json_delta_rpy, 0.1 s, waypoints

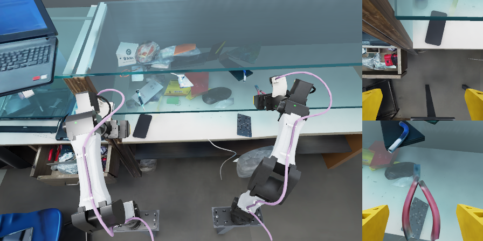R 416 -361 258, 81 13 -57, 15 -99 -1, 76. L 275 262 275, 44 -1 -90, 0 -100 1, 93. Camera -132 -1 956, 54 0 -84, -4 -100 -3

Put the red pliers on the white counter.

{"right": {"position": {"x": 3.4, "y": 2.7, "z": -12.5}, "rotation": {"roll": 0.2, "pitch": -0.1, "yaw": -0.2}, "grip": 0.81}}
